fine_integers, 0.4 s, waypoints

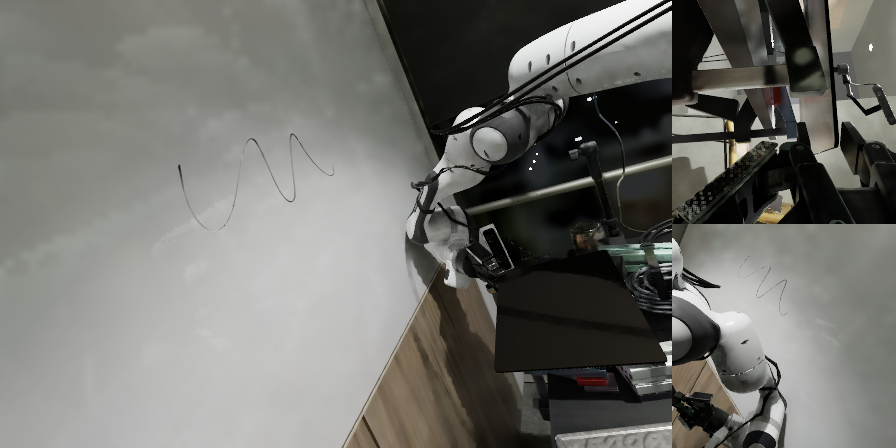R 406 -103 49, -62 79 3, 6 1 100, 29. Camera 216 595 444, 61 -78 -18, -76 -49 -43
40648,-10298,4869,5721,-18105,-18270,2945

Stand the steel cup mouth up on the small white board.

42244,-16418,6869,2445,-19603,-18942,2893
